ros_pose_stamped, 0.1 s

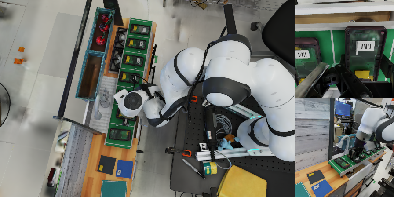R 603 6 88, 15 0 -99, -1 100 0, 59. Camera 455 201 1291, 5 -24 -97, -98 -19 0
pose: {position: {x: 0.6032, y: 0.0059, z: 0.0877}, orientation: {x: -0.005, y: 0.997, z: 0.000, w: 0.075}}
gripper: {position: 0.0589}

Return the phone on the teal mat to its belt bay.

pose: {position: {x: 0.6204, y: 0.0088, z: 0.0777}, orientation: {x: -0.018, y: 0.996, z: 0.002, w: 0.087}}
gripper: {position: 0.0186}
